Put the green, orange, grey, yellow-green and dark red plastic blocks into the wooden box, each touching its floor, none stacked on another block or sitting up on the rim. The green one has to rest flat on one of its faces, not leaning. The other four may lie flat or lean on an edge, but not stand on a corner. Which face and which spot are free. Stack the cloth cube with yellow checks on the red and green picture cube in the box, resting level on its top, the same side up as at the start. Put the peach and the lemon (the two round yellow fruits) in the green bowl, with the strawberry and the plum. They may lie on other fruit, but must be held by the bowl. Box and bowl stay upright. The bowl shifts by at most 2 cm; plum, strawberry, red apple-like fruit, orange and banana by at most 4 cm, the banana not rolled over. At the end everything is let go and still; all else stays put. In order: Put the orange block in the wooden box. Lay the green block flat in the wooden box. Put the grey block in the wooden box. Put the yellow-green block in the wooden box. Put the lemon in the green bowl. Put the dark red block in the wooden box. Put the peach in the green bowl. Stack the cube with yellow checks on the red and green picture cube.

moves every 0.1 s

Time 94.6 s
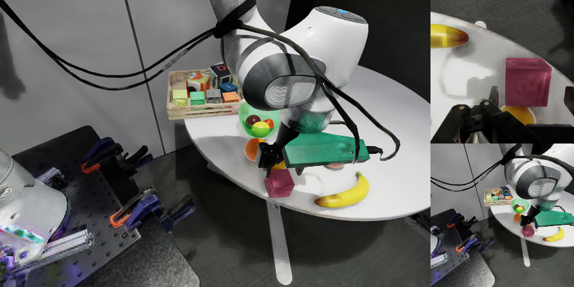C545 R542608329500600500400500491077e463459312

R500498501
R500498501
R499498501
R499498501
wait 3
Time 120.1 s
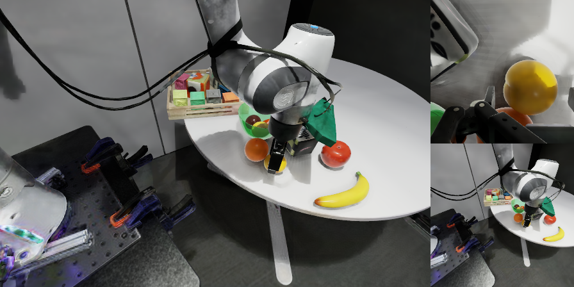C545 R541618347500600501467501406084e471468311

R506507500
R507503500
R507502499
R506503499
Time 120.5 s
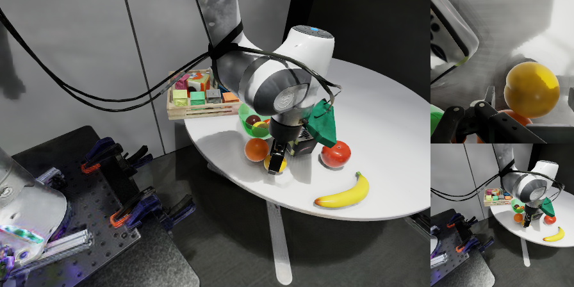C545 R542618347500600501467501406084e471468311

R505503499499499500460
R503503499499500501460
R502502499499500501460
R500501499499500501460
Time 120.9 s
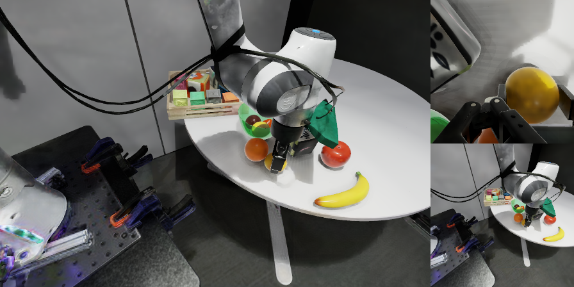C545 R544619347501600500468501405059e472469311

R499500499499500501460
R498500499500500501460
R497500499500500501460
R497500500500500501460
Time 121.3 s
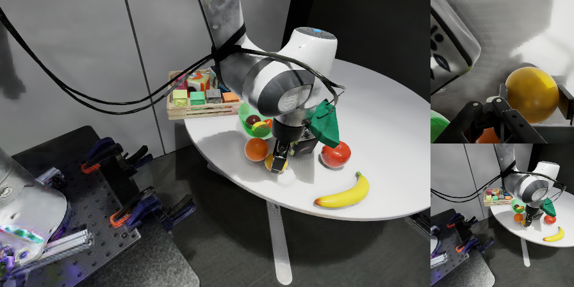C545 R544619346500600500468500405057e472469311

R498500500
R498500500
R498500500
R498500500
R496488498500500502490
